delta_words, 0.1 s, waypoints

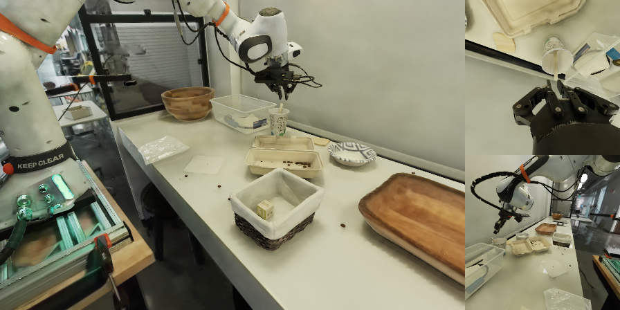R 206 231 974, 25 87 42, -87 1 50, 24. Camera 405, -2 46 89, 100 5 0

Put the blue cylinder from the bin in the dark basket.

R left 12 near 9 tipnear 1 tipleft 1 open 1
